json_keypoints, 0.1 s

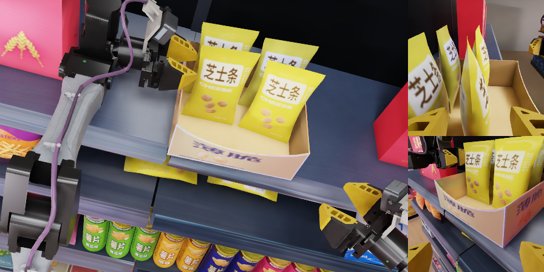R 272 -170 382, 65 76 -4, 75 -65 -6, 69. L 463 125 414, 9 -100 0, -100 -9 4, 47. Camera -174 155 984, 64 -10 -76, 13 -96 24
{"right": {"points": [193.6, -260.8, 386.7, 238.3, -140.9, 384.0, 305.3, -199.0, 379.0]}, "left": {"points": [452.0, 244.1, 414.3, 429.2, 121.5, 415.4, 496.3, 127.6, 412.9]}}

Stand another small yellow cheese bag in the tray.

{"right": {"points": [191.8, -243.0, 362.9, 251.3, -129.7, 359.2, 310.7, -196.1, 356.5]}, "left": {"points": [438.3, 258.0, 421.8, 424.6, 134.0, 422.5, 491.9, 145.4, 421.3]}}
